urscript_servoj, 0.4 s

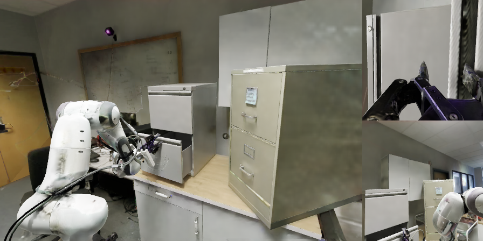R joints 27 23 3 -128 -140 87 76, 674 183 349, 89 -25 39, 41 1 -91, 56. Camera -180 -548 744, 81 53 -24, 54 -84 -4
servoj([0.4727, 0.4010, 0.0497, -2.2366, -2.4433, 1.5244, 1.3236])
rq_move(93)

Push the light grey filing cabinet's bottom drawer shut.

servoj([0.4671, 0.3993, 0.0537, -2.2445, -2.4637, 1.5151, 1.3259])
rq_move(94)
